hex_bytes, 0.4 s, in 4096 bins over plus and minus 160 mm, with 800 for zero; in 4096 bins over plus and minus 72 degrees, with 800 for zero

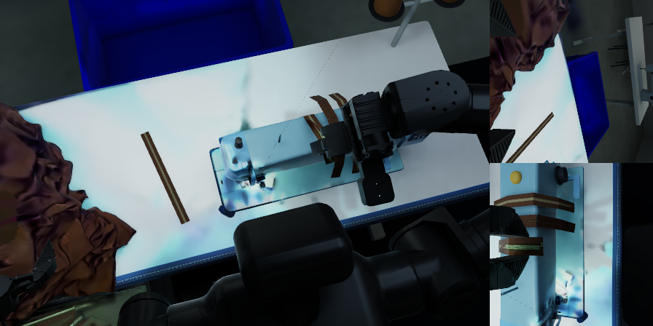R 170 960 344, -6 97 23, -97 0 -25, 24. L -434 992 167, 9 57 82, 99 0 -11, 108. Camera 1252, 0 95 31, 100 0 0

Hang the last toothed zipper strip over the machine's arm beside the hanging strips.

A237FF9A37FE8897F6FF3800800800800800800000
